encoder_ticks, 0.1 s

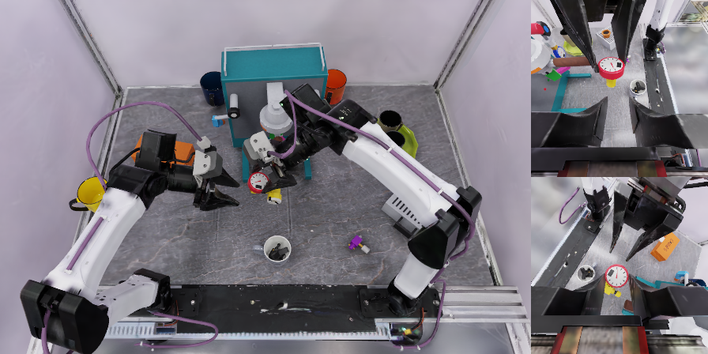R joints 43 98 104 -65 -49 -65, 209 41 280, -28 78 -56, 88 45 19, 45. L joints -16 63 56 -42 64 47, 197 101 245, 3 -95 -32, -100 -2 -2, 40. Camera -162 11 952, 49 3 -87, 1 -100 -2
2534,3167,3233,1305,1494,1310,45,1866,2762,2689,1571,2777,2583,40

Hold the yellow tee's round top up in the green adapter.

2536,3191,3252,1294,1427,1295,0,1866,2762,2689,1572,2777,2582,41
